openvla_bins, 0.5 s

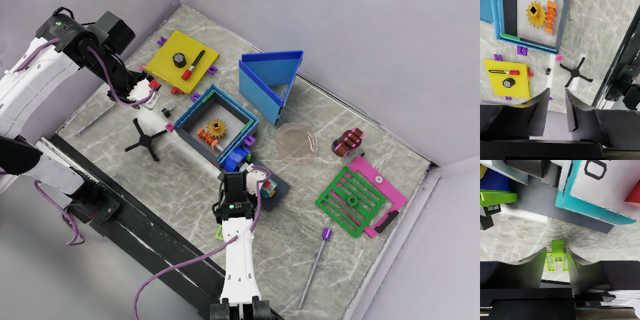R -5 155 841, 9 -1 100, 92 38 -8, 45. L -271 -161 723, 39 41 83, -47 86 -21, 34. Camera 883, 0 -25 -97

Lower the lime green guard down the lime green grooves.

128 128 128 128 128 128 123 128 128 128 128 128 128 102
